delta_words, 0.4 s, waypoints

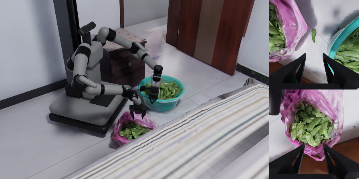R 21 1096 1264, 1 100 0, 99 -1 17, 56. L 136 1133 1509, -10 99 3, 18 -1 98, 51. Camera 1346, 0 56 83, 100 0 0

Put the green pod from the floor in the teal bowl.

R close 1 L right 1 down 161 near 2 tipnear 2 cw 8 tipright 6 close 5
